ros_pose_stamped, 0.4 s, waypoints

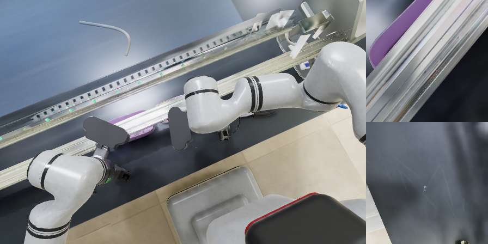R 269 -72 31, -8 -27 -96, 96 -29 0, 39. L 277 256 33, 0 0 -100, -77 -64 0, 29. Camera 207 90 716, 18 -8 -98, -40 -91 0
right_pose: {position: {x: 0.2691, y: -0.0723, z: 0.0309}, orientation: {x: 0.796, y: 0.588, z: -0.112, w: 0.084}}
right_gripper: {position: 0.0389}
left_pose: {position: {x: 0.2772, y: 0.2563, z: 0.0331}, orientation: {x: -0.905, y: 0.426, z: -0.002, w: 0.001}}
left_gripper: {position: 0.0291}

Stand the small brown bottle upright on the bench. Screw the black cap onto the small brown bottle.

right_pose: {position: {x: 0.2683, y: -0.0765, z: 0.0167}, orientation: {x: 0.797, y: 0.588, z: -0.112, w: 0.083}}
right_gripper: {position: 0.0383}
left_pose: {position: {x: 0.2764, y: 0.2561, z: 0.0192}, orientation: {x: -0.905, y: 0.425, z: -0.001, w: 0.000}}
left_gripper: {position: 0.0286}
